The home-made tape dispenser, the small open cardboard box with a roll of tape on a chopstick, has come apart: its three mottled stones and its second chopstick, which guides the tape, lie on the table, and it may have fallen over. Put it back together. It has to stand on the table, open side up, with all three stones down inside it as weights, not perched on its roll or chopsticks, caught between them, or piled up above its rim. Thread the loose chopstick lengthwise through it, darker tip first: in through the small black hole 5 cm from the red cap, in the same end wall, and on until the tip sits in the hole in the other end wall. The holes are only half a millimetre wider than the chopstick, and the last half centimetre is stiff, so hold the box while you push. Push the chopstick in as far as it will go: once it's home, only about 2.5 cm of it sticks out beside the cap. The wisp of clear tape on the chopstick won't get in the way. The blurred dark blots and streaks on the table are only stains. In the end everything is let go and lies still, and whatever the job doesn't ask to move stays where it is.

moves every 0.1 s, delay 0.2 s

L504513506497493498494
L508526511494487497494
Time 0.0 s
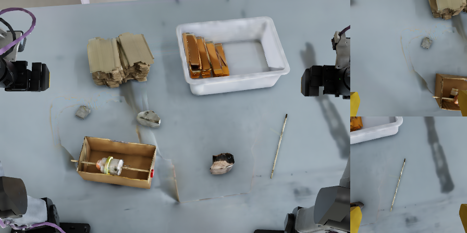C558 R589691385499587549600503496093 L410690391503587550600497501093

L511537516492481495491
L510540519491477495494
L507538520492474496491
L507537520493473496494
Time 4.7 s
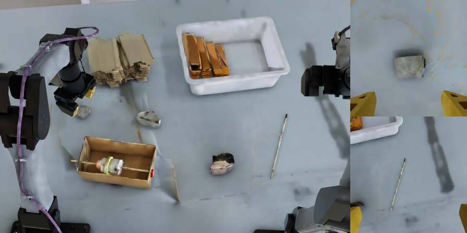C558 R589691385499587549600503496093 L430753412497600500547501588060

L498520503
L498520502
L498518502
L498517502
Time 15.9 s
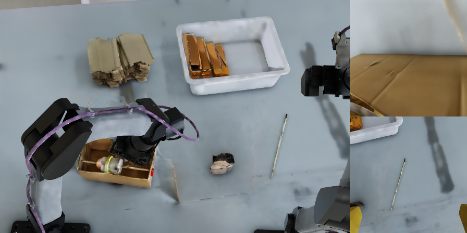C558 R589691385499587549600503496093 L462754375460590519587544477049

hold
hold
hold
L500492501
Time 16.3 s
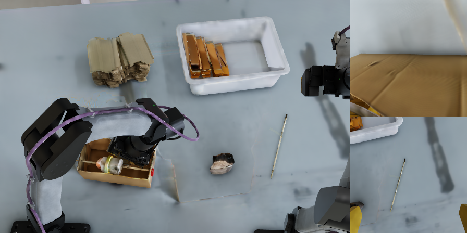C558 R589691385499587549600503496093 L462754375460590518587543477048

L501484502
L502476502
L503469502
L502460501
L500452499
L506453510499501493514
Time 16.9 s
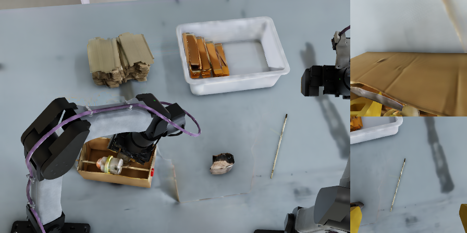C558 R589691385499587549600503496093 L463749376459590517587544477048

L510456521497501487514
L510465523497501485507
L513475526496502484515
L518485527494503483515
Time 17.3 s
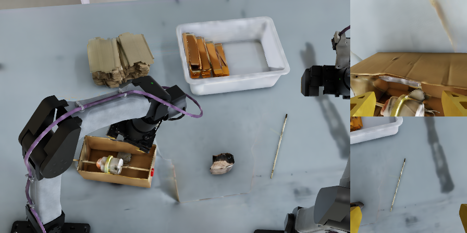C558 R589691385499587549600503496093 L465739383467593515591535479061

L521490528494503483508
L524497532494503483510
L525501531494504483510
L526501530495504482505
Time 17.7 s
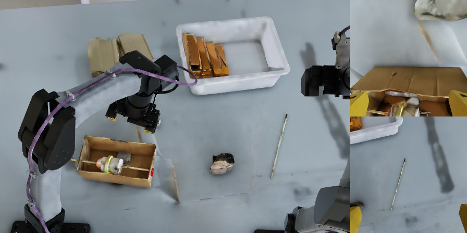C558 R589691385499587549600503496093 L469736392482598509595520478080

L521499522497504485500
L520500519499504486500
L520502518500503487500
L520503520501503487500
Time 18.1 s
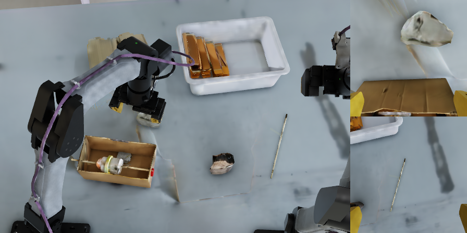C558 R589691385499587549600503496093 L472739398492600502597508476085

L519503520502502488500
L518501519503502489500
L518499518504502489500
L517499518504502490500
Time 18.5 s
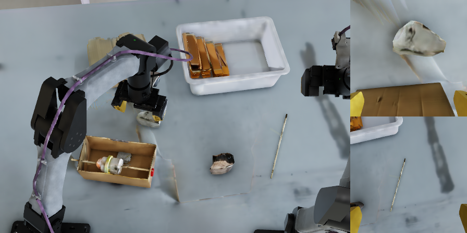C558 R589691385499587549600503496093 L474742401499600498597500476085

L516499518504502490500
L516500519504501490500
L515498516504501491500
L514496514504502493500
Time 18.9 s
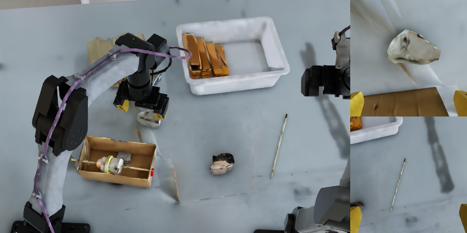C558 R589691385499587549600503496093 L476744403504600497597495476085

L513494513505502494500
L513493512505502494500
L512494511505502495500
L512494511505501495500
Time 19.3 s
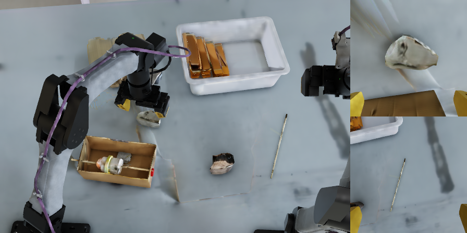C558 R589691385499587549600503496093 L476744404506600497597494476085

L510495510504501496500
L507497506502501497500
L504500502
hold
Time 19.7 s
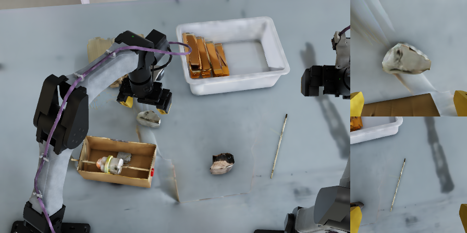C558 R589691385499587549600503496093 L479742407510600500596491475085

hold
hold
hold
L499512499500498500500
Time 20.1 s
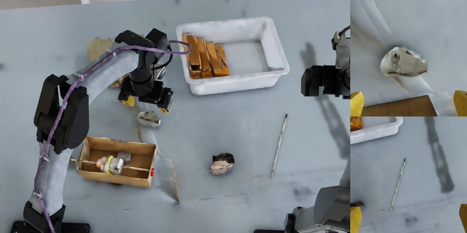C558 R589691385499587549600503496093 L480742407511599501596490475085

L499522498500497500500
L498529497499495501500
L498521497499495501500
L499516500501495500500
L499516499501495500500
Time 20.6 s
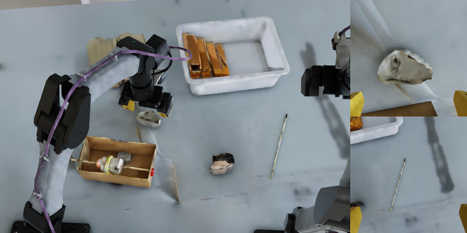C558 R589691385499587549600503496093 L479749406510599500596490475085

L497518497500495501500
L498514498500495501500
L498512499500495500500
L497513498499495501500
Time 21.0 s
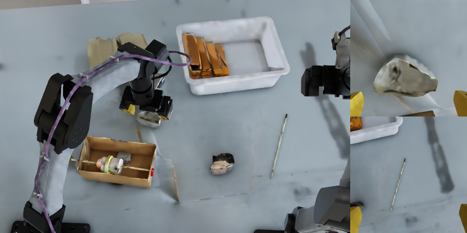C558 R589691385499587549600503496093 L479753407511599501597490477085

L496514496499495501500
L497514496499495501500
L496512496498495501500
L497508497499496501500
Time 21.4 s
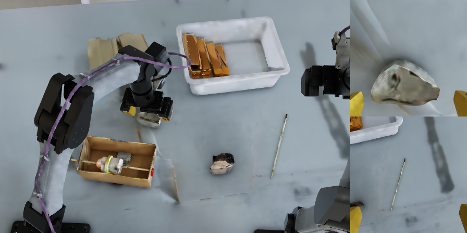C558 R589691385499587549600503496093 L479755407512599502597489479085

L497506497499496501500
L496506496498496502500
L496506495498496502500
L496506495498497502500
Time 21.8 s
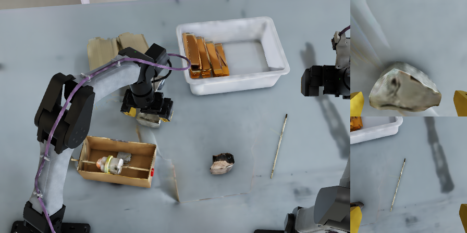C558 R589691385499587549600503496093 L480756407512599503597489479085

L496505495498497502500
L497503497
L498502499
L498501499
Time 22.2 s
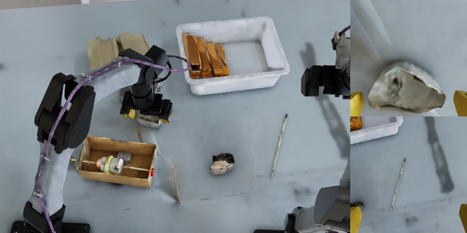C558 R589691385499587549600503496093 L479757406511599502598489482085

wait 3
L500500500500503500500
L500501501500506500500
L500501502500509500494
L500500503500511500494
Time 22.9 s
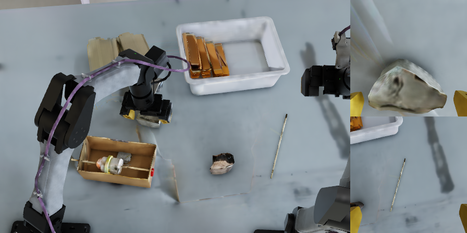C558 R589691385499587549600503496093 L479757406511599501598490483085

L500498504500509500460
L501495504501506499460
L500493505501504499460
L500493504501503499460
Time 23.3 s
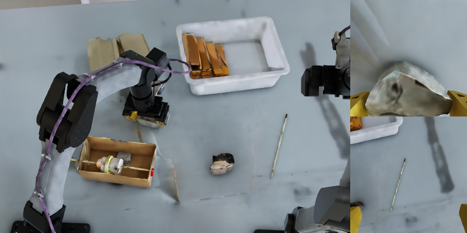C558 R589691385499587549600503496093 L479759406510599499597490476071

L500493504501503499460
L500493504
L500493504
L500494503
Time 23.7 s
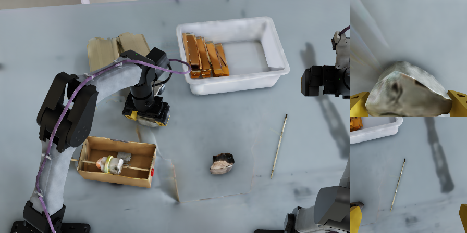C558 R589691385499587549600503496093 L479759406510599499596490474071

L500496501
L500498500
hold
L501498500
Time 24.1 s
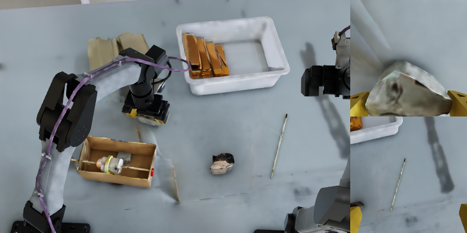C558 R589691385499587549600503496093 L479758407510599500596490473071

L501498501
L501498501
L501498501
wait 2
L495483494501498502490
L490466488501496503490
L480452476503492508490
L471440467506488511490
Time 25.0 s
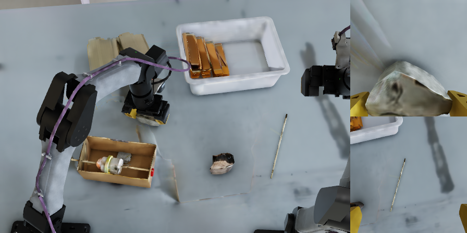C558 R589691385499587549600503496093 L478757405509600498596491474071

L467445463507486512490
L466460457504487513490
L465477456501487515490
L473490468499490513490
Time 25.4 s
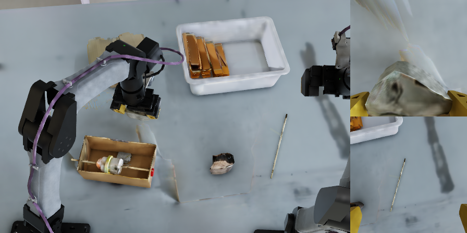C558 R589691385499587549600503496093 L470739398503600507599499484071

L473490469501490512490
L471488468502490512490
L469485463503490512490
L473485469503491510490
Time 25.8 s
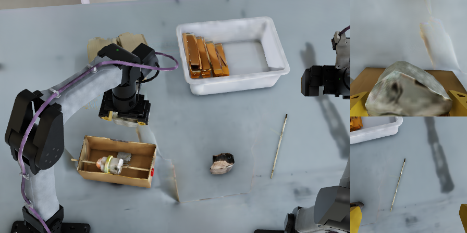C558 R589691385499587549600503496093 L463736390492599506599509493071

L475492473503492510490
L476499476502493510490
L478502476501493510490
L480501479502494509490
